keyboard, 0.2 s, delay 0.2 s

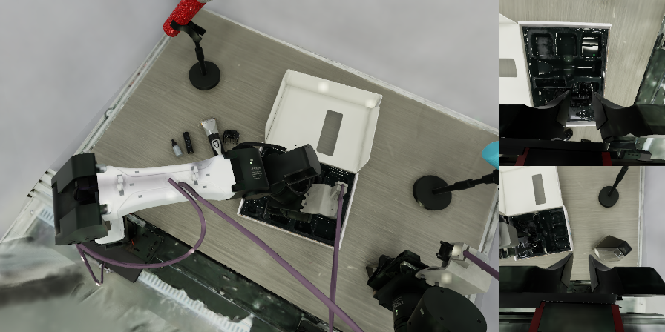R 261 522 -48, 37 66 65, 87 0 -49, 35. L 101 650 86, 57 79 -22, -32 -3 -95, 47. Camera 770, -1 97 26, 100 1 0

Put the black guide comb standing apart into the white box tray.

R> d18 r10 s16 i1 e1 L> d26 f5 s1 e1 x5
